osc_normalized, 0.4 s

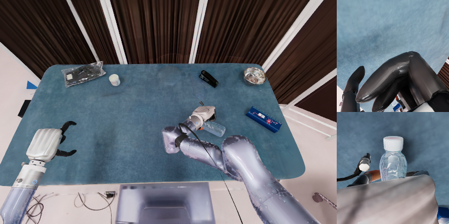R 455 -196 33, -9 -18 -98, 87 -48 1, 49, tips 1 90 125, -9 130 150, -15 76 83, -32 81 78, -49 78 72. L 350 358 149, 40 -44 -80, 89 -2 46, 95, tips 10 70 139, 22 153 144, 24 81 83, 41 86 74, 58 82 68. Camera 146 -1 725, 48 -2 -88, -3 -100 1

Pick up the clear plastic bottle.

[0.000, 0.005, 0.011, 0.007, -0.002, 0.005, 1.00, 0.000, 0.000, 0.000, 0.000, 0.000, 0.000, 0.000, 0.000, 0.000, 0.000, 0.000, 0.000, 0.000, 0.000, 0.000, 0.000, 0.000, 0.000, 0.000, 0.000, 0.000, -1.00, 0.000, 0.000, 0.000, 0.000, 0.000, 0.000, 0.000, 0.000, 0.000, 0.000, 0.000, 0.000, 0.000, 0.000, 0.000]
